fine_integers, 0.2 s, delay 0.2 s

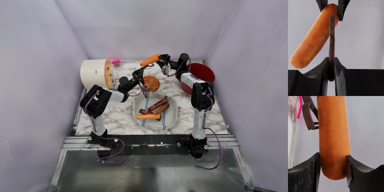R 551 -36 251, 19 98 4, 19 -7 98, 41. L 460 64 225, 69 -71 15, 8 -13 -99, 10. Camera -110 16 853, 49 3 -87, 7 -100 0
55126,-3629,25090,-4235,-21283,-22543,4095,45978,6413,22541,-6899,16146,-19045,977

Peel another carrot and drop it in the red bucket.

55125,-3629,25109,-4200,-21296,-22565,0,44033,8510,25806,-6416,15831,-19185,0
